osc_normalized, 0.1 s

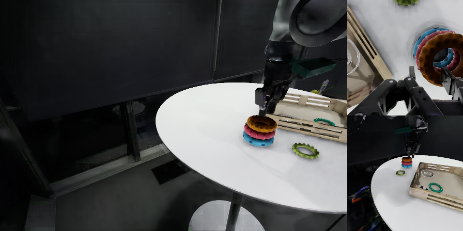R 561 48 97, 1 0 -100, 2 100 0, 42. Camera 284 561 360, 77 -43 -47, -51 -86 -4

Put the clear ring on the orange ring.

[0.001, -0.085, 0.036, 0.000, 0.000, 0.000, 0.06]
